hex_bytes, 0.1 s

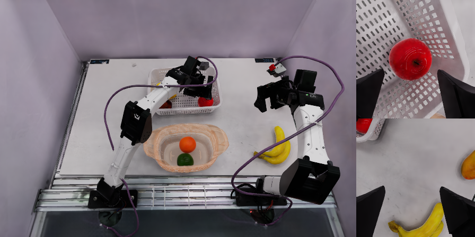R 338 742 516, -33 65 69, 91 1 42, 84. L 100 861 627, 54 76 35, 81 -37 -45, 84. Camera 959, -2 86 50, 100 2 0

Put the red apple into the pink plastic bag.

8008008008008008000007AA8088758297E1817002
